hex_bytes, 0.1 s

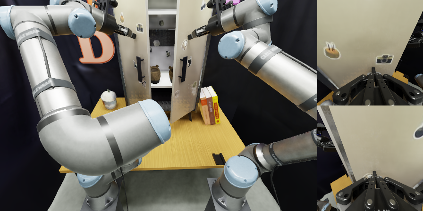R 153 127 763, -64 43 64, 71 0 70, 0. L -121 122 767, 67 42 61, 68 0 -74, 1. Camera 791, 0 57 82, 100 0 0

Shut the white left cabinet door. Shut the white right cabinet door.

81C7F983A7CA7FD819FFF81D80283C8308017E7FFB
